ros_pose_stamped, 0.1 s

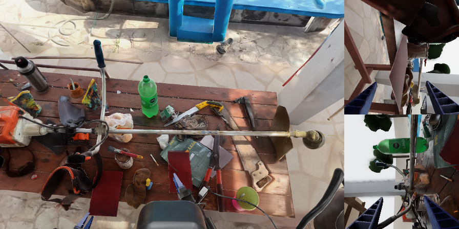R 336 -52 159, 93 36 0, 0 0 -100, 67. L 189 365 18, 93 -34 -11, 10 -4 99, 82. Camera 57 -19 1254, 49 -2 -87, -2 -100 1
right_pose: {position: {x: 0.3360, y: -0.0519, z: 0.1588}, orientation: {x: -0.583, y: 0.400, z: -0.398, w: 0.585}}
right_gripper: {position: 0.0675}
left_pose: {position: {x: 0.1890, y: 0.3651, z: 0.0184}, orientation: {x: 0.610, y: 0.426, z: 0.381, w: 0.548}}
left_gripper: {position: 0.0823}

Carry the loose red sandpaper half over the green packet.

right_pose: {position: {x: 0.3360, y: -0.0518, z: 0.1590}, orientation: {x: -0.583, y: 0.400, z: -0.397, w: 0.585}}
right_gripper: {position: 0.0661}
left_pose: {position: {x: 0.2046, y: 0.3595, z: 0.0180}, orientation: {x: 0.606, y: 0.424, z: 0.384, w: 0.553}}
left_gripper: {position: 0.0664}
